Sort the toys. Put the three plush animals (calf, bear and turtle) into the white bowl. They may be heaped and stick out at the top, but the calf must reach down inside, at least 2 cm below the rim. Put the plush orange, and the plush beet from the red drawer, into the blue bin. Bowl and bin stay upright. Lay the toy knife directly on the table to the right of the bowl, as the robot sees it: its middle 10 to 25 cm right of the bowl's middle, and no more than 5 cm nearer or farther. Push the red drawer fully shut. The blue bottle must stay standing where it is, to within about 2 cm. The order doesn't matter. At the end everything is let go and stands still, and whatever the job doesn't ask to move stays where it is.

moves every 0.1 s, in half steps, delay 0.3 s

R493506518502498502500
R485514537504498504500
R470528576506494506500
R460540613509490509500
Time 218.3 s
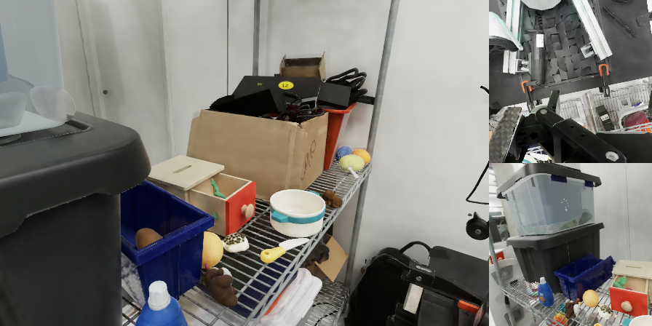C521 R560485287514598487427501432088e654415238

R449552647511486511500
R442560664511486513500
R438564670511484513500
R435564674511484513500
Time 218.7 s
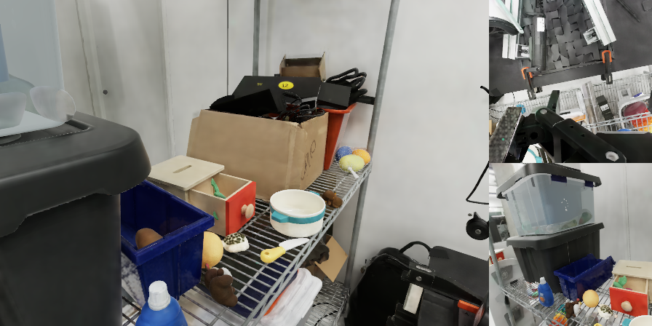C521 R556488296509599491428500431088e651413241

R433560674513482511500
R431556677513482511500
R429554679513482511500
R429554681513482511500
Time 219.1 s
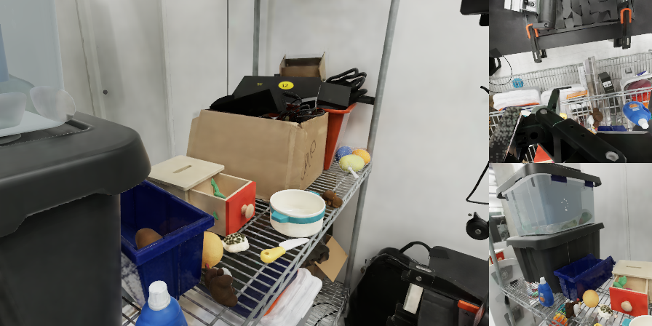C521 R547498319501600497432499426088e640407249

R431554677513484511500
R431552673515484511500
R439546652513486509500
R444540632511486509500
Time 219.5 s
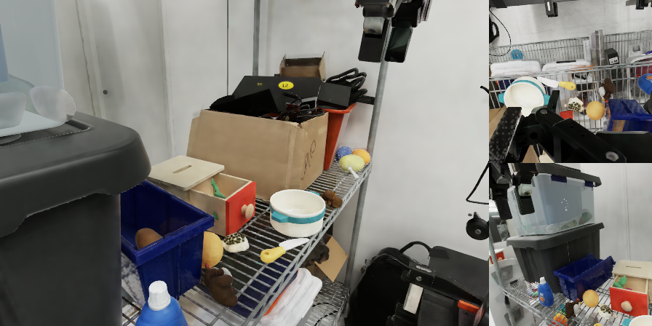C521 R538506342494600503438499422088e626403262

R457526599508490507500
R462516575506492506500
R472506550504494506500
R480498533502496504500
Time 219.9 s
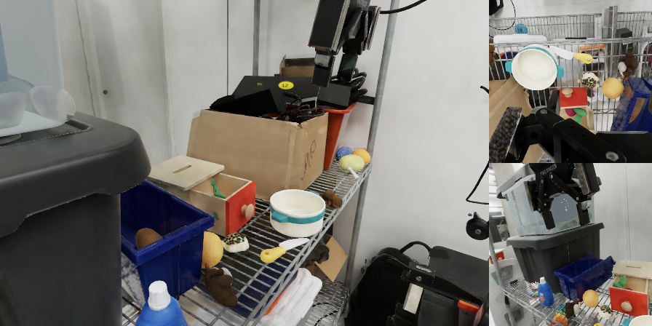C521 R532513362489599509442501418088e614404274

R486494521
R489492517
R491492515
R491494513
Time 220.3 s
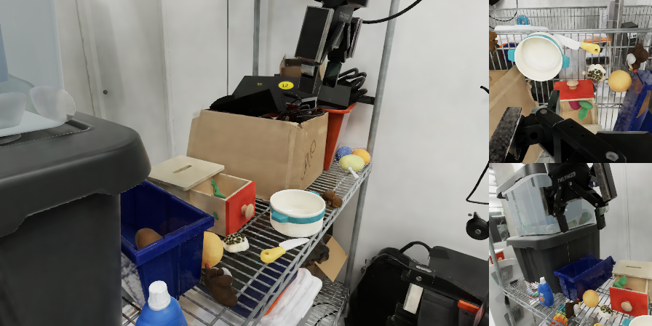C521 R529516368488599510444502417088e610405279

R493496512
R495500510
R498500506
hold
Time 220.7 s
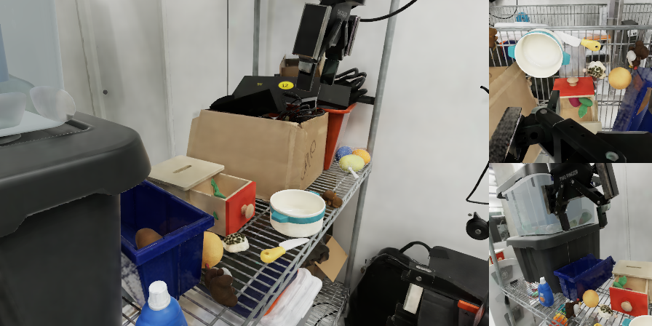C521 R528515369487599511444502417088e609405279

hold
hold
hold
hold
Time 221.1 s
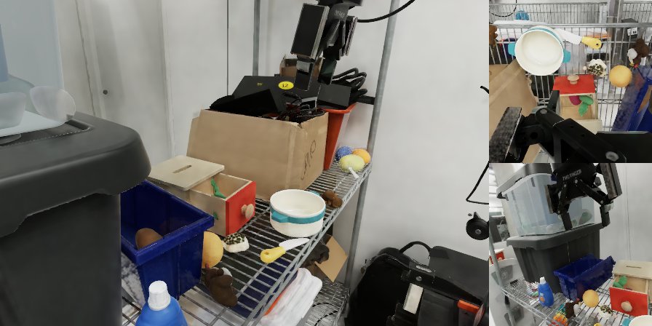C521 R528515370487599511445501417088e609405280

R487512507500502500460
R475524516500504502460
R447550536502508502460
R424574553502512502460
R401596567502516500466
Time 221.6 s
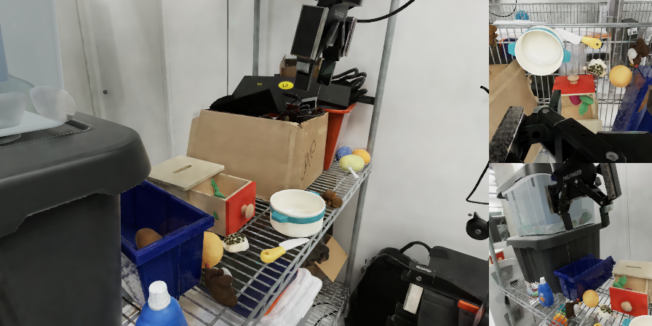C521 R527515370487599510444501417081e608406281

R384608574502518500475
R376614579502520500484
R372614581502520500493
R374610581502522502500
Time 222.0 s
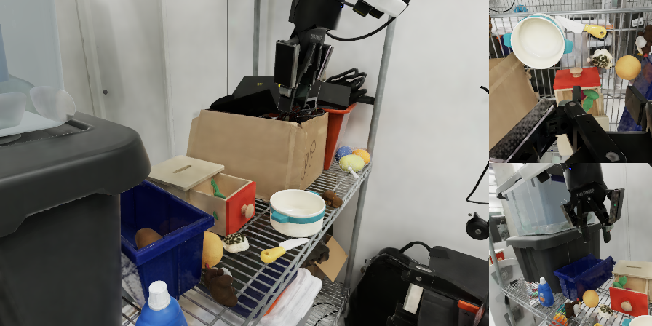C521 R519524377486598512442502419044e599410288

R376604581504522502500
R388590574504520502500
R399576565504518502500
R422554551504514502500
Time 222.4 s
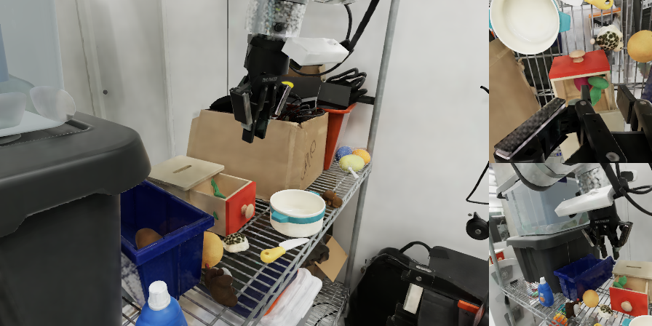C521 R504540387487598514436502424033e584422301

R439538540502512502500
R460518525502510500500
R475506514500508500500
R486498505500508500500
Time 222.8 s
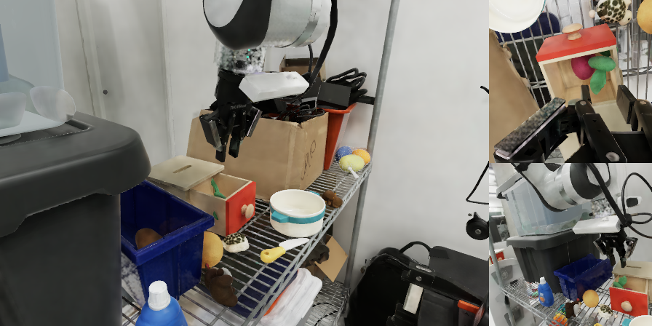C521 R492552396487598516431503427033e573435308

R492494499498506498500
R496494496498506498500
R496496496498506498500
R498498494
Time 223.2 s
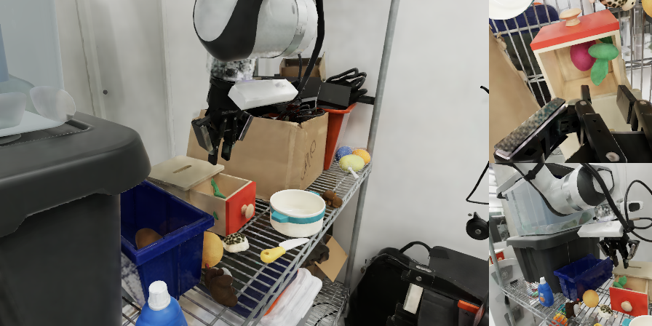C521 R489554399486598517430503428033e571439310

R498500496
hold
hold
R504500502
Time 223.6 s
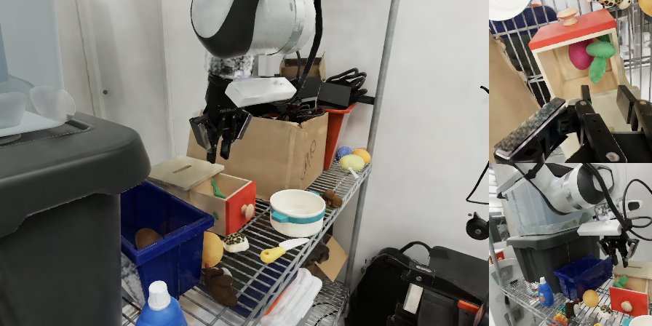C521 R488553398487598516429502430033e571439310

R504500502
hold
hold
hold
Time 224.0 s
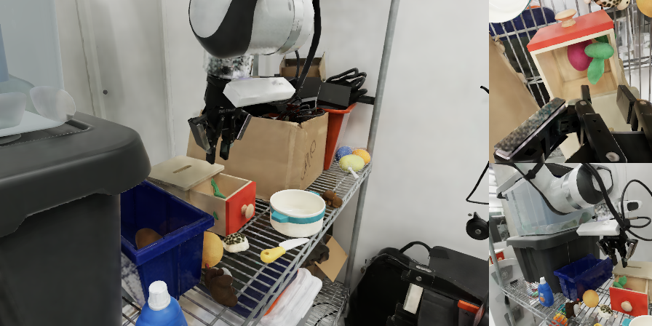C521 R488553398487598516428502430033e570439310

hold
R500518502500502500500
R496534506
R493554510500506500500
R489566513502508500500
R485566517502508502500
R481562519504508502500
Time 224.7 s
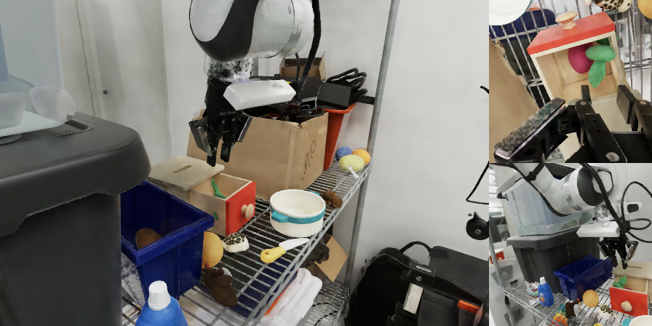C521 R488555398488598516428502431033e570441310

R484548521506506504500
R490536523506506504500
R492530524506504504500
R492526522504502504500
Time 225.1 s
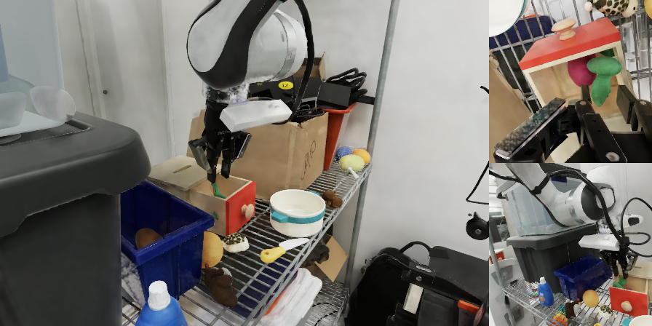C521 R488565398491598515425503433033e567446312

R491522517504502506500
R489520515504500506500
R489514513504502506467
R491508511504502506467
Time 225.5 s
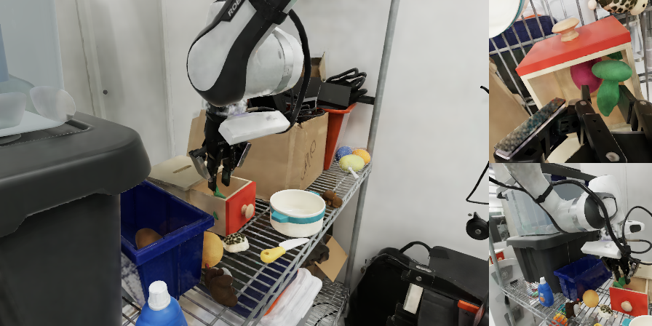C521 R488570400491598516425504434033e566450314

R491504511504502506469
R491500511504500506479
R493500512502500506484
R493500510502500506488
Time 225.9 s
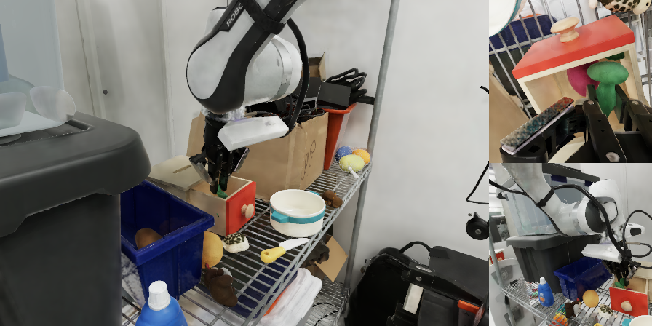C521 R488572400491598516424504435018e565452314

R495502508502500504489
R496502504500500504489
R496502500500500502489
R496500498
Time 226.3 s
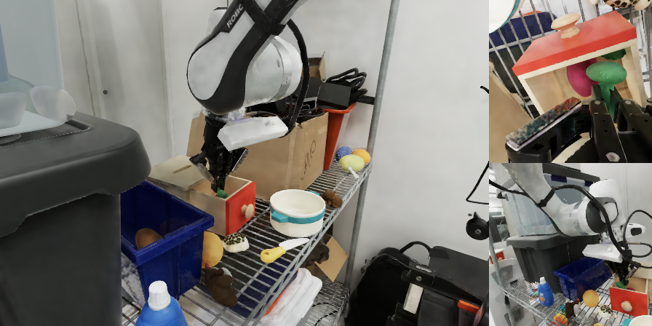C521 R488572401490598517424504435011e565452314

R496500496
R496500496
R496500498
hold
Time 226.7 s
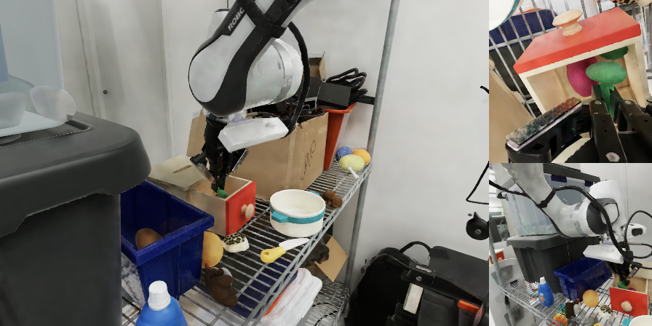C521 R487572402490598518424504435011e565452315

hold
hold
hold
R502478498
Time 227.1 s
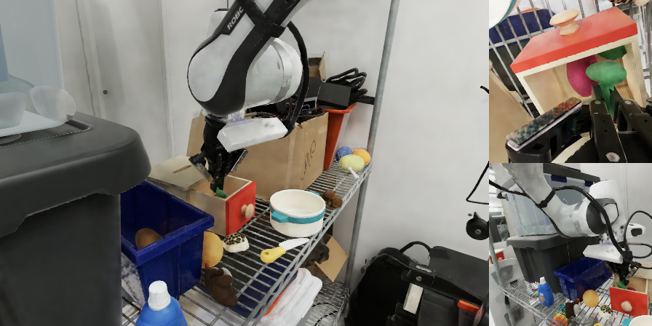C521 R487572402489598518424503435011e565452315

R502456498
R502412498
R506374494
R511350489
R515342483
R512370477496496496490
R504402474498492496490
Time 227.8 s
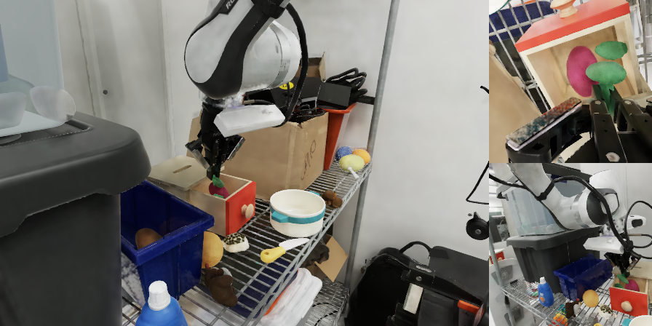C521 R484563404487597519424503435010e567449314

R492438465502474498490
R481462461506456498490
R461478451510436503490
R446484448514424505490
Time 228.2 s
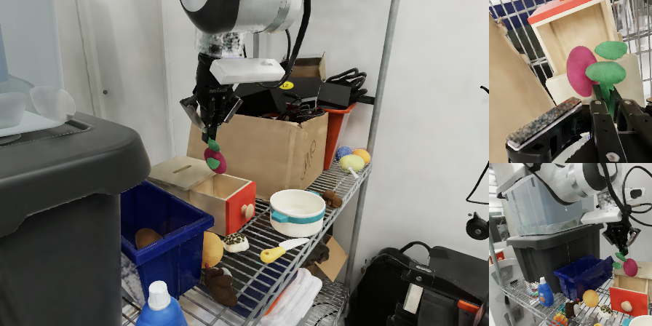C521 R482543403485597519425501434010e570441311

R436486445515416509490
R432488445517414509490
R428490447519412509490
R424494448519412511490
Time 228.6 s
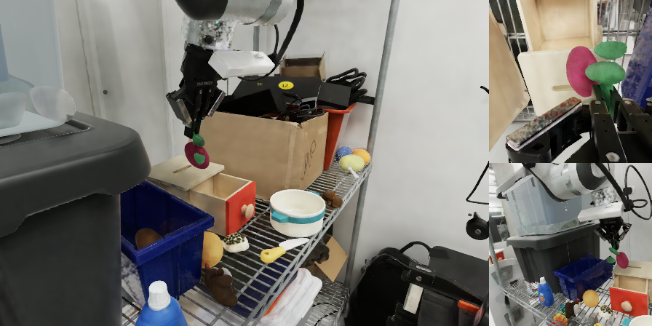C521 R473540398477596517447502415010e571439311

R419498450521410512490
R413500454521410514490
R411500461521412514490
R410502465519416513490
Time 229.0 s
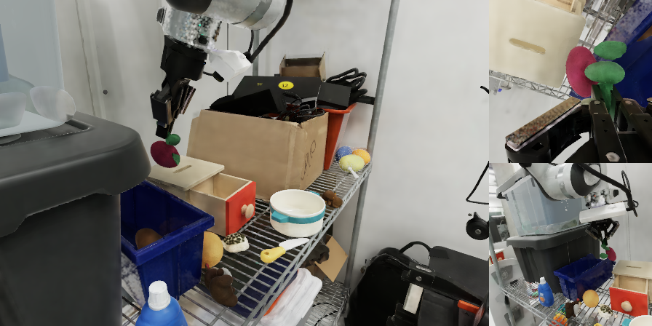C521 R461538389464593511486507401011e572440313

R424510472517424511490
R437520477516432507490
R451534482512450503490
R459546485510464501490
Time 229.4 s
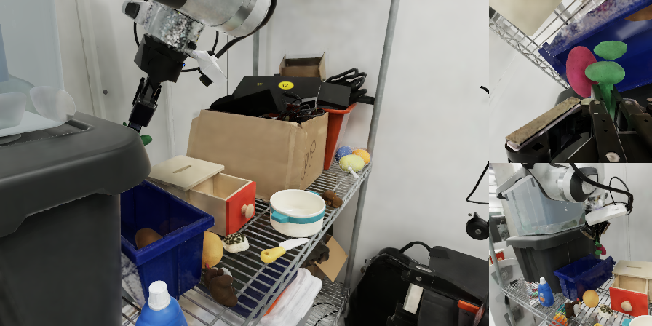C521 R449537382454589502526516405011e572446317

R469562486506478498490
R475574486504484498490
R479582486504488496490
R481584489506492496490
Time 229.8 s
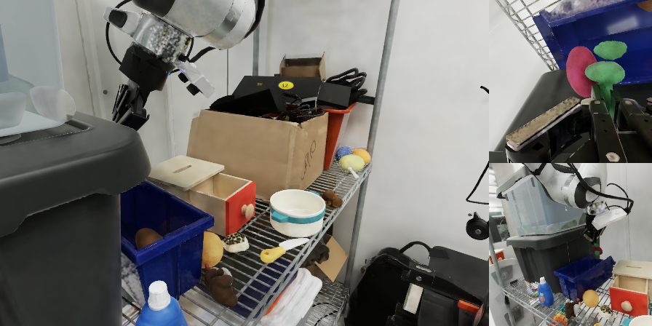C521 R442541380450587496546522414011e570454320

R481584491506492498490
R478584492508494499490
R480580495508494499490
R480576495508494499490
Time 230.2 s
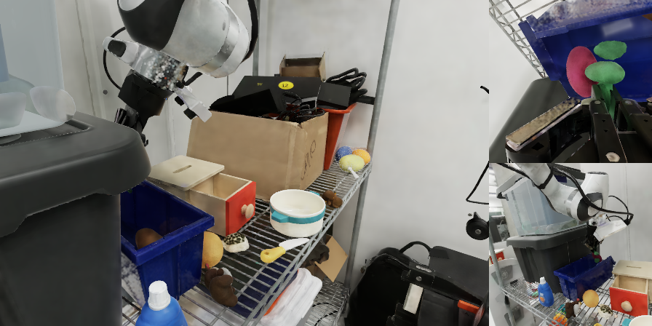C521 R440552379451587493548520415011e567462322

R482564497510494499490
R482556497510492499490
R484542497510492497490
R484532497510492497490
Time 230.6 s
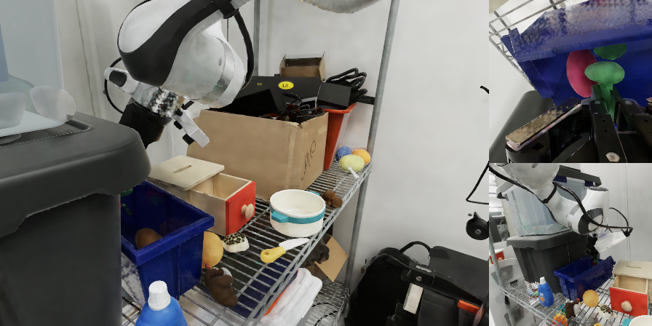C521 R439563378451587492548519414011e565469322

R486520497510494497490
R490512495510494497490
R492508495510494497490
R494506496510494497490
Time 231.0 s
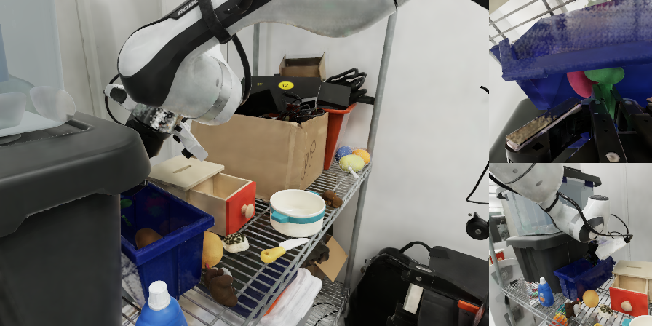C521 R438569379450587492548520415011e564475322

R494506496510494497490
R494508494510492497490
R494508494508494497490
R496506496506496496490
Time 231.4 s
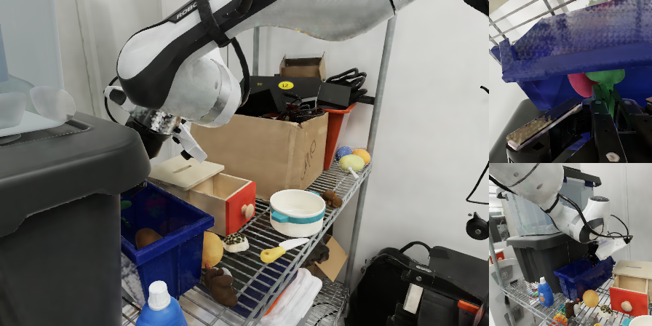C521 R438569379450586493548520415010e564476322

R498502498
hold
hold
R502500504
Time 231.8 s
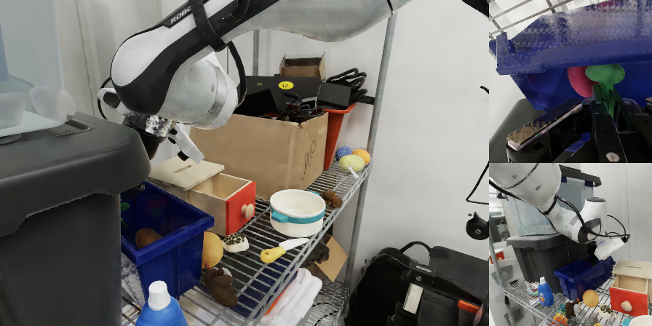C521 R437570378452587495551523417010e563476321

hold
hold
hold
hold
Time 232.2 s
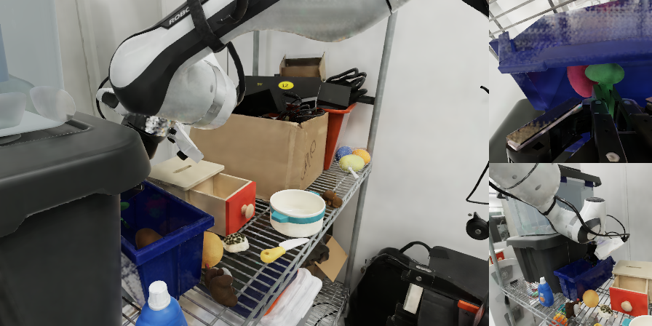C521 R437570378452588495551524417010e562476321

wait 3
R500498498498500500524
R500498498498500500524
R502500498498500500523
R502500496498500500516
R502500496498500500507
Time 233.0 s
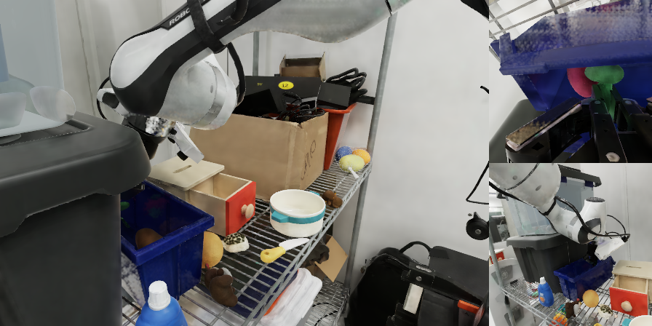C521 R437570378452588496551524417015e562476321

R502500496
R500500496
R500500496
hold
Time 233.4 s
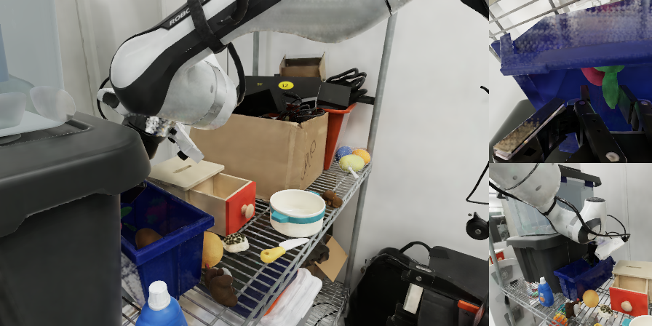C521 R437570379452588496551524417034e562476321

hold
hold
hold
R510480501
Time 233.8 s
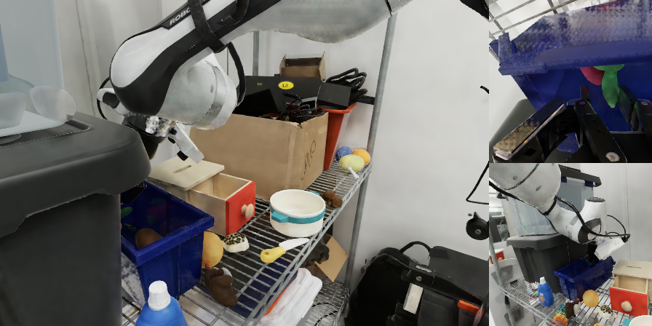C521 R437570378452588495551523417034e563476321

R516460501
R534428502
R550402500
R567404495502494496540
R579416488502490496540
R610444480507480492540
R636466474511468493540
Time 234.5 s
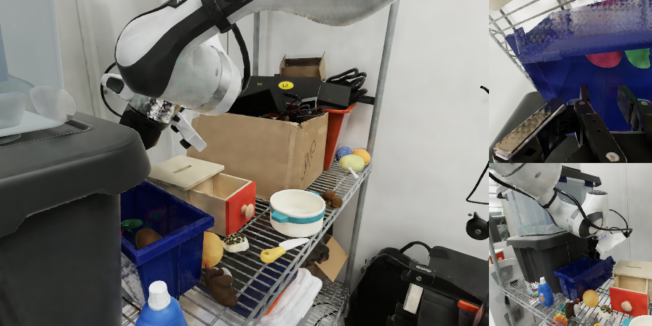C521 R438562380450587495550523416035e565470322

R667480470513458491534
R689486470517452493525
R701486468519450493517
R705486467521450493508
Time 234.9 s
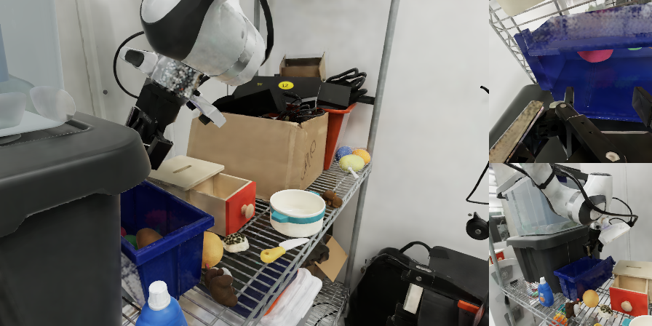C521 R450554380452588492557524421067e574457325

R691488466521452493500
R675492467521454493500
R641506468519460493500
R611518468519466493500
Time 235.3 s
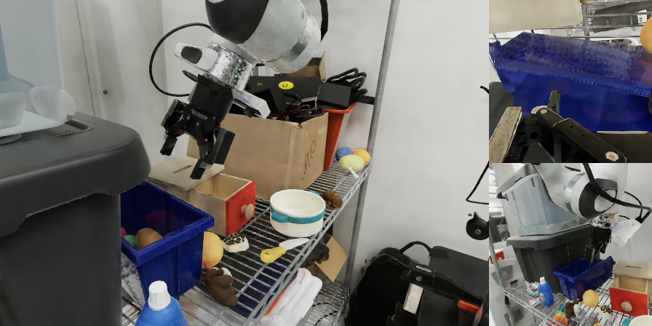C521 R474552378457589485574526438088e590444328

R568548469514476495500
R536572469510484497500
R506588474508492501500
R487602483508496501500
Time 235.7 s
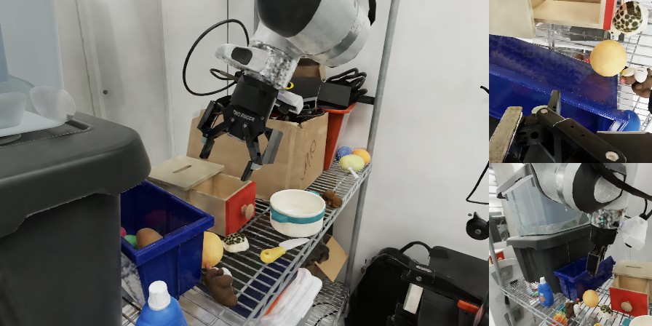C521 R492553375462591483584527454087e600436328

R480592493508496503500
R482576499508498503500
R487546509508498503500
R493526520508500501500
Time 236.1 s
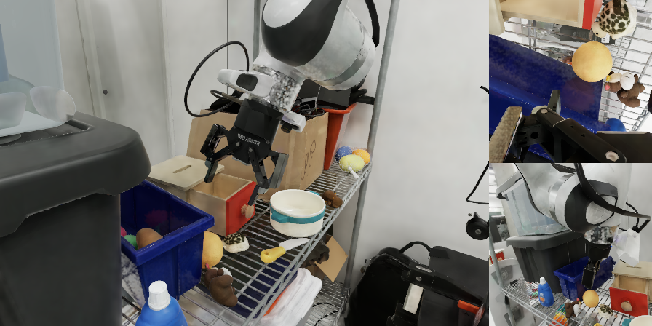C521 R494563370464592483587526458087e600438329

R498512522508500501500
R500508522508500501500
R503508518508500501500
R503510516506500500500
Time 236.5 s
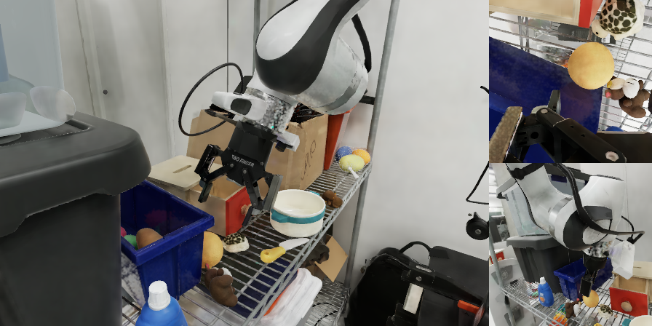C521 R492570368463591482587527459087e597443331

R503510514
R501506508
R500502506
hold
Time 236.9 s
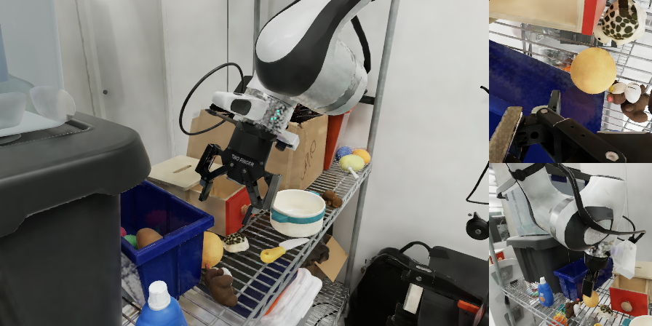C521 R492571370463592484587527459087e596443331

hold
hold
hold
hold
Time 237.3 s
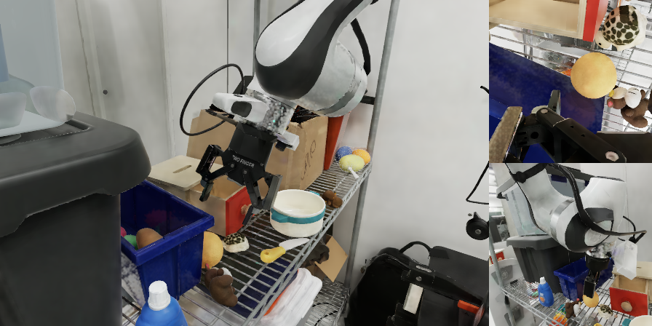C521 R492571371463592485587528460087e595443331

R492518493498500498500
R485536491494500494500
R477556486493498491500
R469570484489498487500
R469572484489498485500
R471568488489500485500
R475558492489502487500
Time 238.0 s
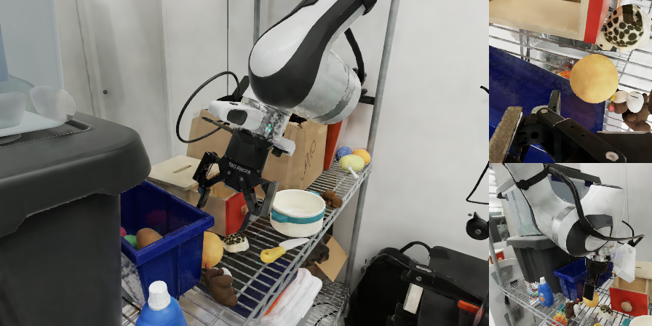C521 R490576370465592484588527460087e593446331

R480548495491502487500
R486534499491502489500
R492524501493504489500
R496512502495504492460
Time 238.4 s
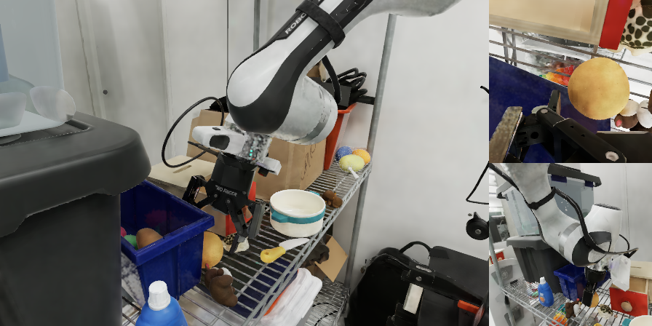C521 R486586367469593480590521462087e586454332

R500506502497504492460
R504500500497504492460
R506498498497504492460
R506496498497504492460
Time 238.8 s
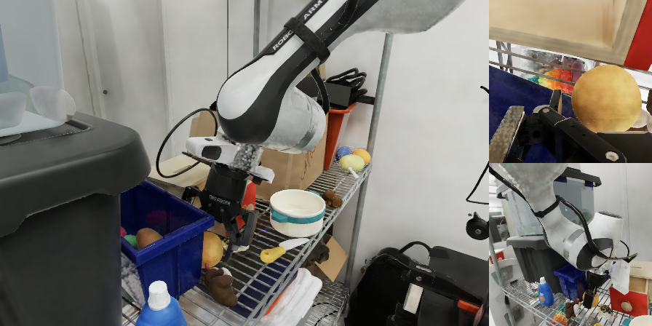C521 R484590367471593478590519461080e584459333

R506498498497504492460
R506498498498502494460
R504498498498502496460
R502498498498500498460
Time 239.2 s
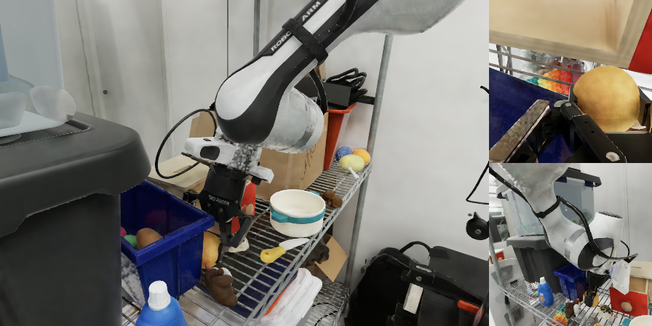C521 R484590367472593477590517461055e583460333

hold
hold
hold
hold
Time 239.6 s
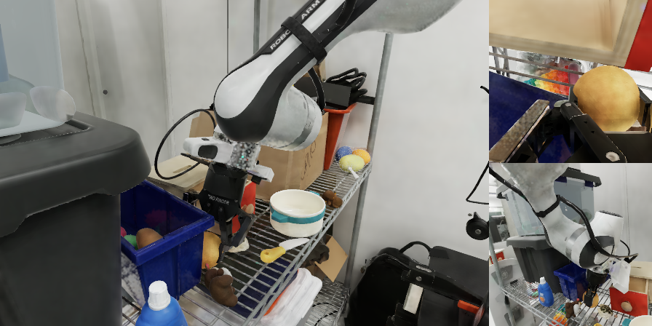C521 R484590367474594477590515460055e583460333

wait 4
R510486505
R519472509
R529436518
R535400521
R533362514
R530340502
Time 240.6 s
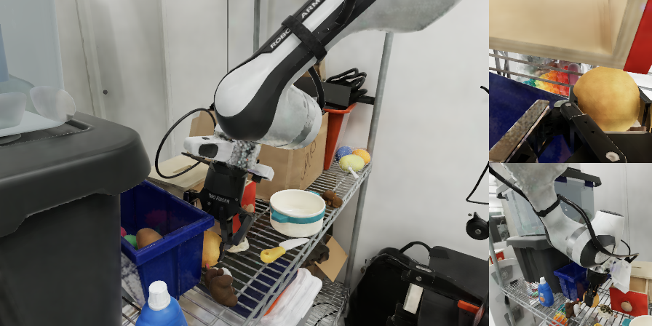C521 R485589368474594477590515459055e584459333

R529334490
R528336480
R518360471
R508384467
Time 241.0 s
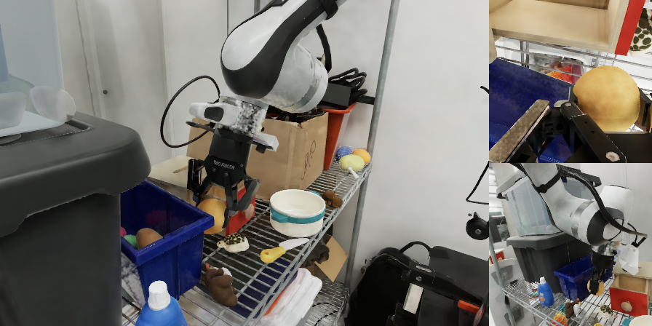C521 R486572374474594478590515460055e588450331

R491418459494512500490
R477444456490520499490
R446468444484532499490
R417482434480542497490
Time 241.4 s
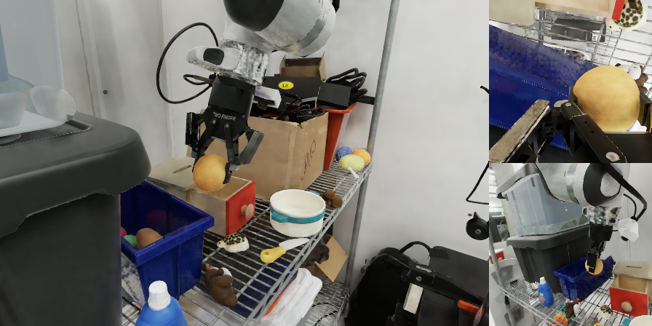C521 R486552373474594478591515461055e591440326

R397488432480544497490
R386494438482546499490
R401508455484540499490
R420520470486536501490
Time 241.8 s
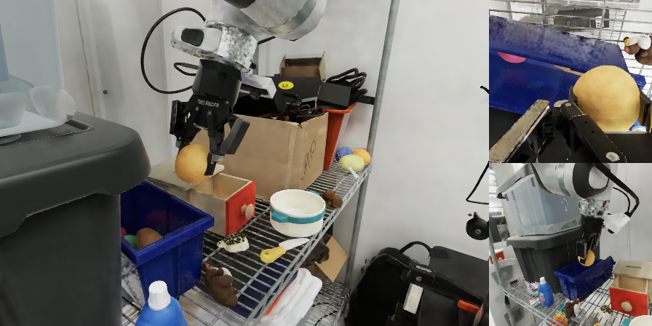C521 R479547366473593477584511447055e589438323

R439540486490526503490
R448554494492518505490
R460568499496512506490
R466574502495508508490
